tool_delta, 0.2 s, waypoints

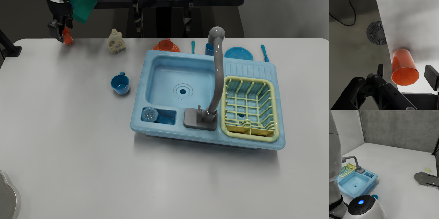R -357 544 590, -30 95 7, -23 0 -97, 68. Camera 590, 0 89 46, 100 0 0

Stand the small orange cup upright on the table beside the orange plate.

R501500505500500500499
